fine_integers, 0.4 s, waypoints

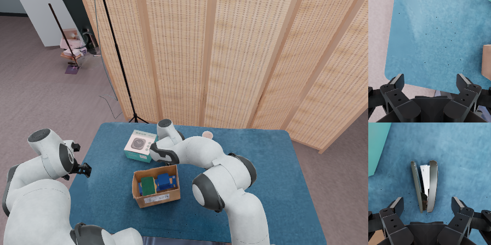R 550 123 85, -2 -1 -100, 28 -96 1, 76. L 300 507 277, 0 0 -100, 23 -97 0, 85. Camera -48 -10 1129, 65 4 -76, 8 -100 1
55044,12266,8503,31010,4405,-320,7624,29994,50735,27707,-31192,-3690,29,8468

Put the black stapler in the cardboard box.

55824,12531,8103,31009,4805,28,7640,30011,50756,27756,-31214,-3696,105,8472
